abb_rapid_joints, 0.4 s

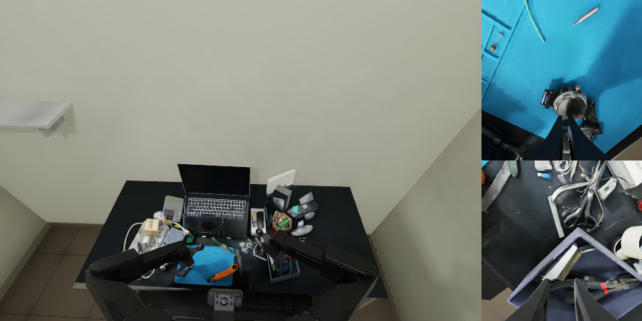R joints -63 46 86 -107 -69 -9 71, 399 -163 148, 11 14 -98, 80 -61 0, 22. L joints 55 -51 -92 95 60 -5 -63, 363 260 37, 1 0 -100, -83 -55 -1, 5. Camera -55 -61 1257, 69 5 -72, 5 -100 -2
T_ROB_R: MoveAbsJ [-63.3,45.7,85.7,-106.6,-69.3,-9.3,71.1], vmax, fine, tool0;
T_ROB_R: g_MoveTo 21.7;
T_ROB_L: MoveAbsJ [54.5,-51.3,-91.6,94.9,60.2,-5.3,-63.4], vmax, fine, tool0;
T_ROB_L: g_MoveTo 4.9;

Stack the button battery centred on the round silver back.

T_ROB_R: g_MoveTo 21.9;
T_ROB_L: MoveAbsJ [54.4,-50.4,-92.0,94.3,60.0,-5.7,-63.6], vmax, fine, tool0;
T_ROB_L: g_MoveTo 0.0;
